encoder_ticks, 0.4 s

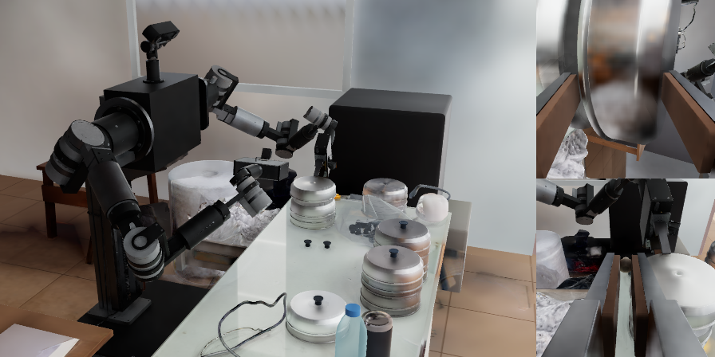R joints -38 61 39 -104 107 46 -44, 435 -50 249, 0 99 -17, 100 0 0, 6. L joints 34 59 122 96 78 74 -53, 511 180 127, 7 -91 -40, 3 -40 92, 43. Camera 1021 -1742 852, -32 88 -34, 94 34 0
1613,2746,2491,864,3270,2567,1551,6,2438,2720,3438,3139,2938,2890,1446,43

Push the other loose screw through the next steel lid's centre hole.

1613,2746,2491,864,3270,2567,1551,1,2465,2719,3379,3174,2878,2850,1440,0
